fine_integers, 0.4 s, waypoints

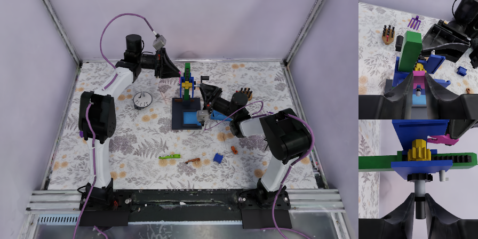R 418 -76 191, 55 83 0, 2 -1 100, 15. L 451 24 252, -7 -100 -7, -97 5 25, 16. Camera -192 20 958, 51 0 -86, -1 -100 0
41817,-7553,19123,5904,18926,19025,1547,45059,2405,25216,13303,-11044,9424,1554

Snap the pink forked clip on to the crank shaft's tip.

41843,-7556,19116,5902,18956,19021,32,44826,2306,24154,13250,-11082,9434,0
